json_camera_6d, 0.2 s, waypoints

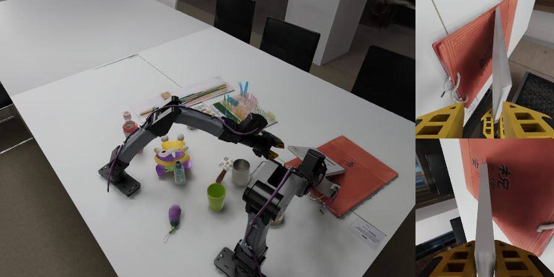R 414 122 1072, 59 -7 80, -44 81 39, 10. L 284 48 1140, 86 31 41, 47 -81 -36, 31. Camera 956, 0 -73 -69
{"right": {"position": [0.414, 0.122, 1.072], "rotation": [0.676, 0.583, -0.450, -0.436, 0.809, 0.393], "gripper": 0.010}, "left": {"position": [0.284, 0.048, 1.140], "rotation": [-0.221, -0.497, 0.839, 0.467, -0.809, -0.356], "gripper": 0.031}}

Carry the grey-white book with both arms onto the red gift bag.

{"right": {"position": [0.446, 0.142, 1.092], "rotation": [0.668, 0.568, -0.481, -0.342, 0.808, 0.479], "gripper": 0.000}, "left": {"position": [0.273, 0.021, 1.113], "rotation": [-0.203, -0.494, 0.846, 0.421, -0.824, -0.380], "gripper": 0.030}}
